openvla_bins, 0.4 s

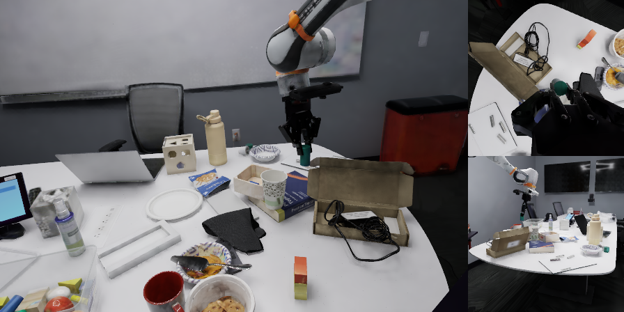R 207 -17 836, 20 97 16, -90 24 -37, 28. Camera 607, -8 -91 -41

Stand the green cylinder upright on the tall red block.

117 154 89 128 128 128 0
